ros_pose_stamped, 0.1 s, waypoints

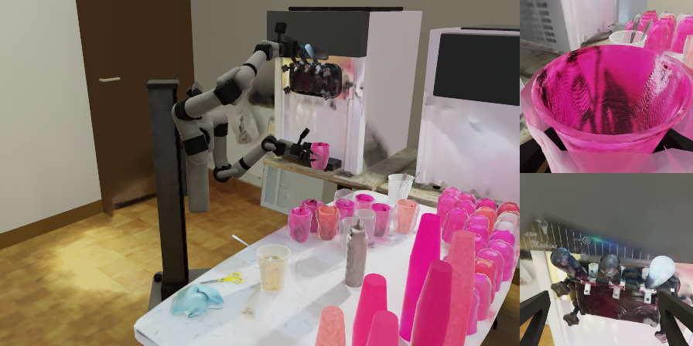R 454 121 651, 58 82 0, 82 -58 0, 89. L 587 -1 181, 91 -37 -17, -38 -93 -1, 63. Base. Camera 66 -1941 824, 12 93 -34, 99 -12 0
right_pose: {position: {x: 0.4544, y: 0.1209, z: 0.6513}, orientation: {x: -0.628, y: -0.323, z: -0.628, w: 0.327}}
right_gripper: {position: 0.0893}
left_pose: {position: {x: 0.5866, y: -0.0009, z: 0.1813}, orientation: {x: 0.750, y: -0.150, z: 0.633, w: 0.121}}
left_gripper: {position: 0.0627}
base: {forward: 0.0000, left: 0.0000, turn_left: 0.000}

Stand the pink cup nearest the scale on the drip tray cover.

right_pose: {position: {x: 0.4541, y: 0.1208, z: 0.6517}, orientation: {x: -0.624, y: -0.325, z: -0.629, w: 0.329}}
left_pose: {position: {x: 0.5905, y: 0.0261, z: 0.1821}, orientation: {x: 0.754, y: -0.131, z: 0.635, w: 0.105}}
left_gripper: {position: 0.0602}
base: {forward: -0.0001, left: 0.0000, turn_left: 0.001}
